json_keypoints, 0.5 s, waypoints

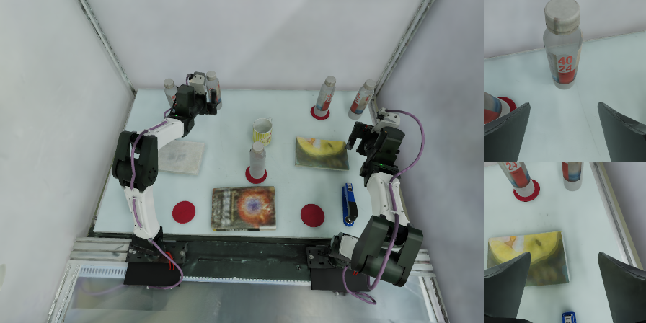R 366 -403 183, 90 -16 -40, -20 -98 -6, 87. L 573 180 145, 92 -20 -34, -21 -98 1, 87. Camera -175 -24 950, 50 5 -86, 4 -100 -3
{"right": {"points": [257.4, -383.6, 230.6, 376.4, -350.5, 186.0, 355.1, -454.8, 179.3]}, "left": {"points": [462.9, 204.4, 185.0, 562.2, 128.2, 144.9, 584.5, 232.7, 144.2]}}

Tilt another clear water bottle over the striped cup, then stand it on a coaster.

{"right": {"points": [261.3, -393.0, 249.2, 383.9, -369.5, 208.3, 357.2, -472.8, 208.1]}, "left": {"points": [462.9, 204.4, 185.0, 562.2, 128.2, 144.8, 584.5, 233.1, 144.2]}}
